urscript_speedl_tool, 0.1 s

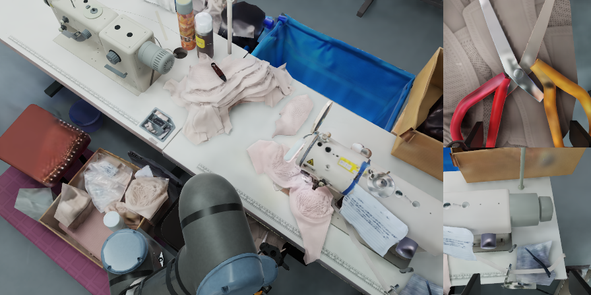R 511 776 63, 31 87 38, 79 -1 -62, 88. L 89 1331 164, -7 99 8, 71 10 -69, 88. Camera 1208, 0 90 43, 100 0 0

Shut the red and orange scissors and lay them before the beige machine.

speedl(in_tool([0.000, 0.000, 0.000, 0.00, 0.00, 0.00]), a=5) # right
rq_move(0) # right
speedl(in_tool([-0.001, 0.000, 0.004, 0.01, 0.05, 0.04]), a=5) # left
rq_move(116) # left
